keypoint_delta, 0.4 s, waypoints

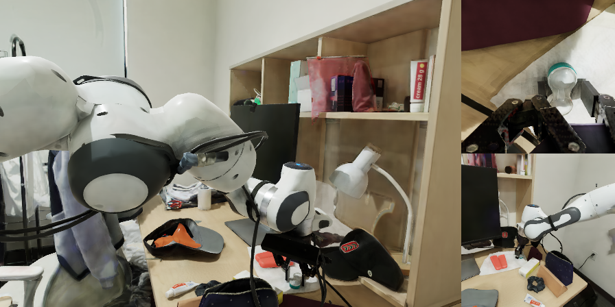R 194 453 724, 8 98 20, -87 -3 50, 42. Camera 472, 0 14 99, 100 -2 0

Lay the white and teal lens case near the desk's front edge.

R501501501484499512531502485
